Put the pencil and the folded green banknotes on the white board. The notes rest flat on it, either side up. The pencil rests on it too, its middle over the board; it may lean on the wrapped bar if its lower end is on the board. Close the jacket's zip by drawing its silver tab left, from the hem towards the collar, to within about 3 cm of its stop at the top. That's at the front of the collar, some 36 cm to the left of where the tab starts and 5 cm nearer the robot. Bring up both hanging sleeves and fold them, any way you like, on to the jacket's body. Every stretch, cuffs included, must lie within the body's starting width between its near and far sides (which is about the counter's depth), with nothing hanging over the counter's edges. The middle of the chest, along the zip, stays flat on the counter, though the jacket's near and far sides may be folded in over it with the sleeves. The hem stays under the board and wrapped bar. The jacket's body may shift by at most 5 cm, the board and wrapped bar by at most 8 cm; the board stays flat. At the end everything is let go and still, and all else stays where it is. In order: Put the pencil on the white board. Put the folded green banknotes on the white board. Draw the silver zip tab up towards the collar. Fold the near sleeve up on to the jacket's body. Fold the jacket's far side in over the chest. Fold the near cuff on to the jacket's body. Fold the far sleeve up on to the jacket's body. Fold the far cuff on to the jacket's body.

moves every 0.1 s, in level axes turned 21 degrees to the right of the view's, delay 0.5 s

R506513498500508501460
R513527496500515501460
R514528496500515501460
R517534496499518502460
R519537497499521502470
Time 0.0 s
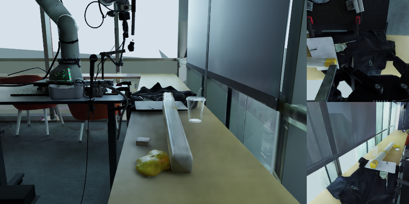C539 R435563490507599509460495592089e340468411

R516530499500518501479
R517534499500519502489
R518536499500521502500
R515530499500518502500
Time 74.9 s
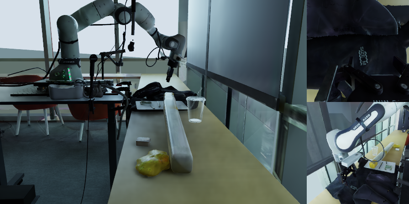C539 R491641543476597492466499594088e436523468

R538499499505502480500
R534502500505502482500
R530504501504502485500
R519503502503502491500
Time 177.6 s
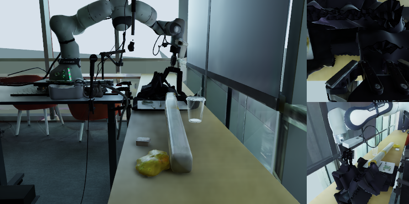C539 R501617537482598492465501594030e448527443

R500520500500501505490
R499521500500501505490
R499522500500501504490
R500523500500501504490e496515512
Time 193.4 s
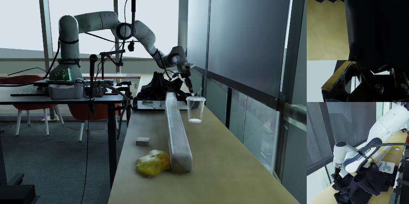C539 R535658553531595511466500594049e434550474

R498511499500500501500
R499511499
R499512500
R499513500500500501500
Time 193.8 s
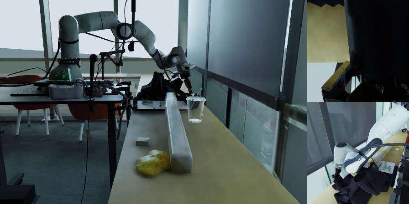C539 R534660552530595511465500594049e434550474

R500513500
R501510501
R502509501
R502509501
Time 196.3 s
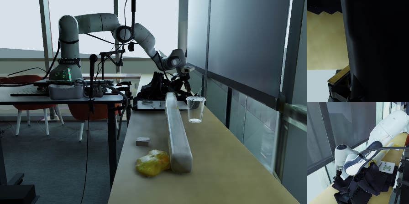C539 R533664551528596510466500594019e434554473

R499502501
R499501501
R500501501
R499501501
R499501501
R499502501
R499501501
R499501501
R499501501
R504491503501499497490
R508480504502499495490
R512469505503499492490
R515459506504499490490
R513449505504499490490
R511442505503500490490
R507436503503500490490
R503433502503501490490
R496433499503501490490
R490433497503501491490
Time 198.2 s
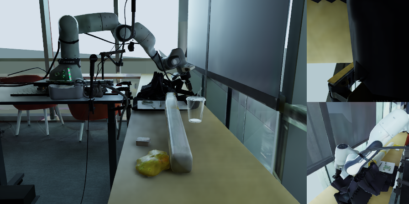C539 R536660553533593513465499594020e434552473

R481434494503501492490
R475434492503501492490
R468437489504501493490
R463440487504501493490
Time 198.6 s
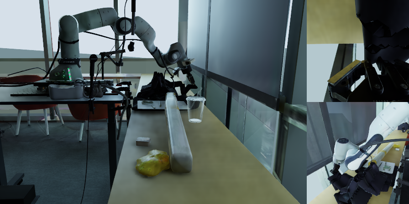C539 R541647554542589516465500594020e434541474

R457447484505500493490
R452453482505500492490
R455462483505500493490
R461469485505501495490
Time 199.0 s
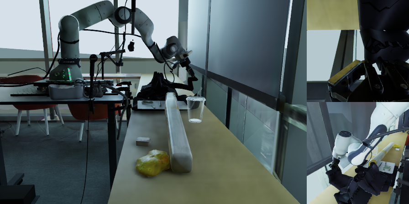C539 R539630554551584518465501594020e429525476

R469473487504501497490
R476475490504501498490
R481476491505501499490
R484476492505501498490
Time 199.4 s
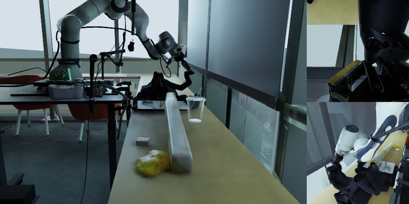C539 R532621551558579520464502593020e421513479

R485476493505501498490
R486477493505501498490
R488479494504501499490
R491480495504501500490
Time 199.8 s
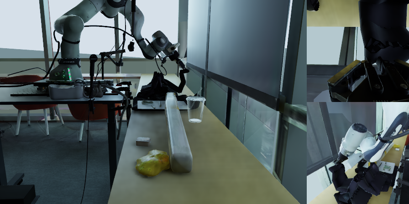C539 R524618549561576520465503593019e412508484

R493481495504501500490
R495481496505501500490
R495481496505501500490
R495481496505501501490
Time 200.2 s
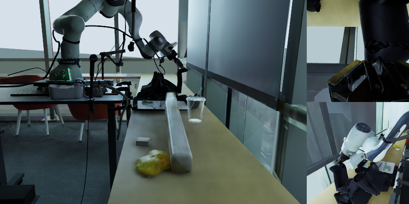C539 R522617548563575521465503593019e408507485

R495483496504501501490
R496488496
R497494496
R498500497
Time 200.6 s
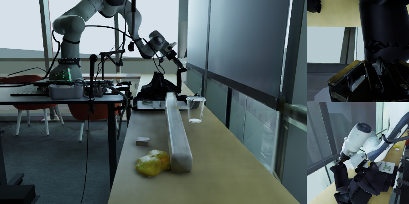C539 R522616548563575521464503593019e407506486

R500503498
R501504499
R503503499
R503503500
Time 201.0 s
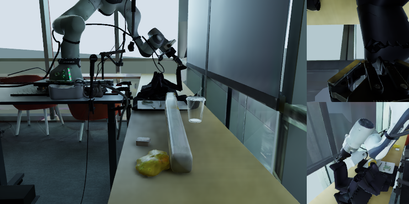C539 R520612547563574524465500594019e406503484

R503502500
R503502500
R503502500
R503502500
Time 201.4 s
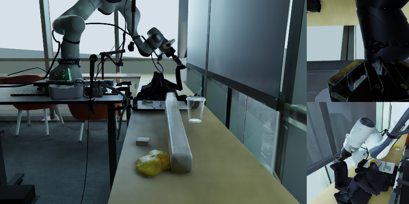C539 R519612547562574524465499594019e406502484

R503502500
R503502500
R503502500
R504502500
R504501500
R503500500
R502500499
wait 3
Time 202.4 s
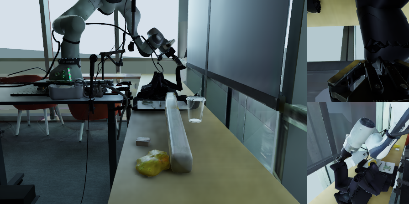C539 R520612547562574524465499594019e406502484

R491501495500500498490
R481503492501500496490
R472504489501500495490
R466506487502500494490
R467506486502500494490
R469506487503500494490
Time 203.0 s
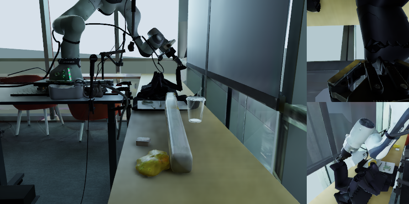C539 R520612547563574524465499594019e406503485

R473506488503500494490
R476506488503500493490
R479506489504500493490
R482506490504500493490
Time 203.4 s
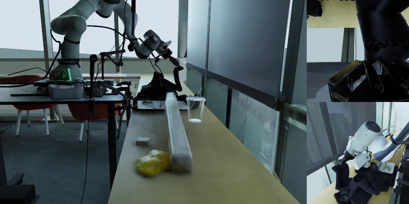C539 R514614545565572524465500594019e398505490

R488502492503500495490
R492501493503500495490
R494499494503500496490
R495498494503500496490
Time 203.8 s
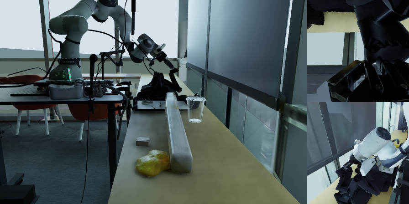C539 R506618543568568525465501594019e388510496

R495497495503501496490
R495498495503501496490
R495499494503501496490
R495500494503501496490
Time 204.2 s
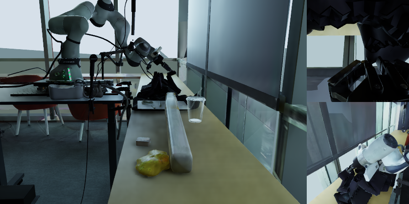C539 R502622541571566526465501594019e382517499

R496499494503500497490
R497497495502500497490
R498494495502500497490
R499492496502501497490
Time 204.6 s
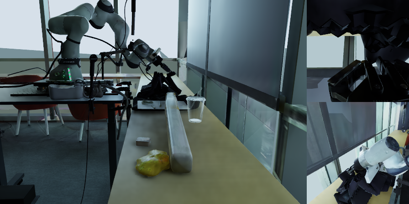C539 R502624541572565526465501594019e380520501

R499491496502501497490
R499491496502501498490
R499491496502501498490
R499493495
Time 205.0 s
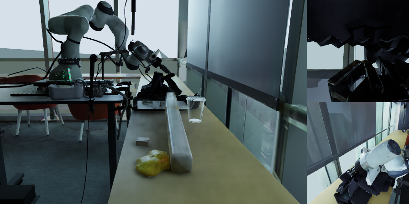C539 R501626541572564527465501594019e378523502

R498495496
R499497496
R500499497
R501500498
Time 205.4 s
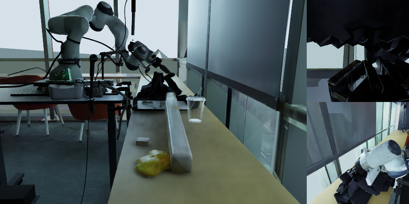C539 R501625541573563527465501594019e378523502

R501500498
hold
hold
hold
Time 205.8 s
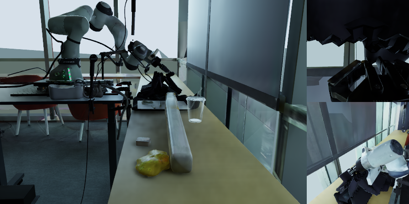C539 R500624540574562527465500594019e376523502

hold
R501504499497500508490
R501507499494500515490
R501509499492500522490
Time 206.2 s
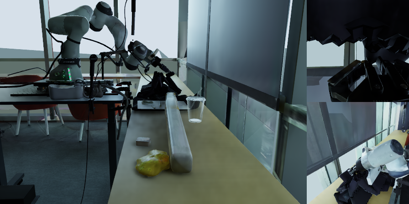C539 R500624540574561527465500594019e378522501

R504504501491500526490
R505497503491499527490
R505489506492498526490
R505485507492497525490
R503487506492497524490
R504488507495497516490
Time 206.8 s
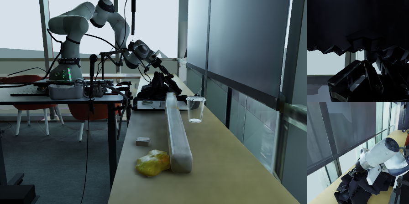C539 R499630539565572523466501594019e386515497

R505490507497497508490
R504493507499498503490
R502494507
R504493507
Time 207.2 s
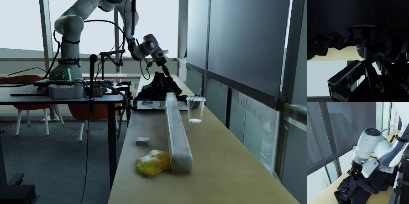C539 R498633538539591513467500594019e411499477

R506492507
R506492507
R505493506
R502496505
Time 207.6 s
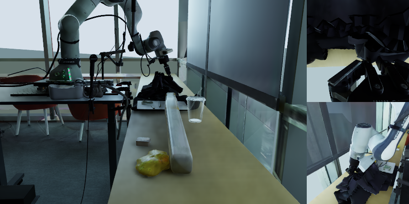C539 R498632538532594512467499594019e419496469

R500498505
R498499504
R498499504
R498499504
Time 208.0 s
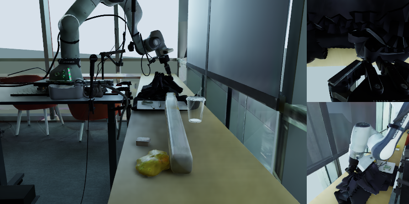C539 R499631538531594512466499594019e419497469

R498499504
R498499504
R498499504
R498499503500500499527
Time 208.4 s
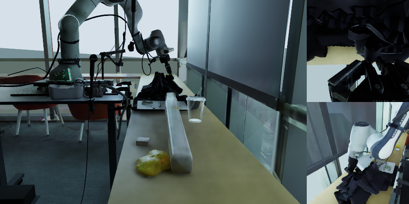C539 R500631538532594512466500594019e419497469

R499499502500500499527
R499495501500500499527
R499492498500500499519
R500483495500500499509
R499476491
R498467487499501501500
R494462483498502502500
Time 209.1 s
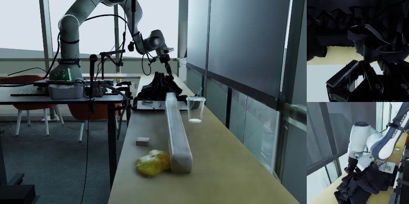C539 R499631539532594512465500594032e419496469

R492453481496502508500
R490447479494502514500
R490442479492501518500
R493438481492501519500
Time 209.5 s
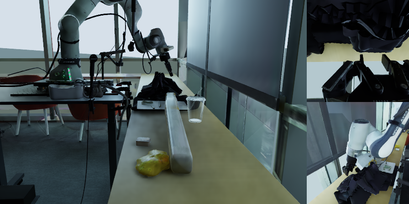C539 R499625542532594514464499593046e418493467

R495439484492501519500
R496442487492501520500
R500463490494501514500
R504483492497502508500
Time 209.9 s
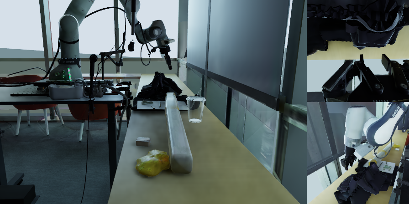C539 R497613541524597510464499593046e416488462

R506501493498502503500
R506509492498502502500
R506510492498502501500
R508508492499503501500
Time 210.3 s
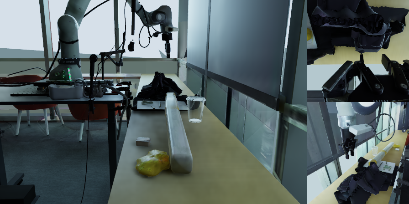C539 R493593538505600503464499593046e414482456

R508506493
R507503495
R504501498
hold
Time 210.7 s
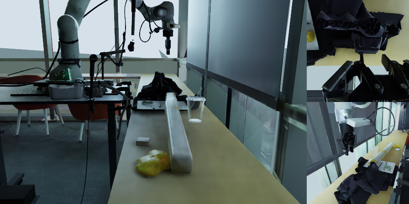C539 R492589538501600501463499593046e414482455

hold
hold
hold
hold
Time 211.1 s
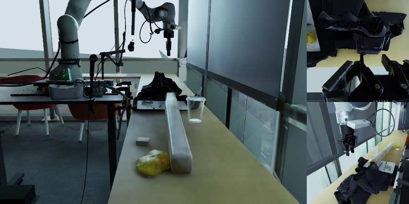C539 R494591536500600501465499594046e415483455

hold
hold
hold
hold
hold
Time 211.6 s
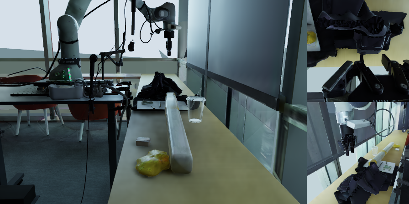C539 R494591536500600501465499594046e415483455

hold
hold
hold
hold
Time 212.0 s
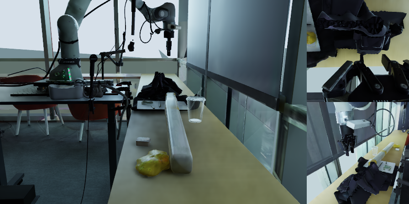C539 R494591537500600500465500594046e415483456

hold
hold
hold
hold
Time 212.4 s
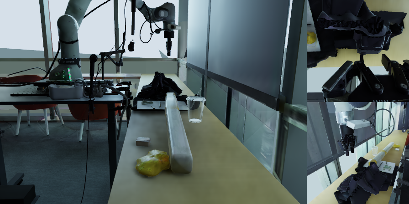C539 R494591536500600500466500594046e415483456

hold
hold
hold
hold
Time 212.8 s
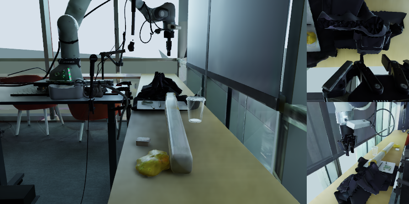C539 R494591537500600500466500594046e415483456

done
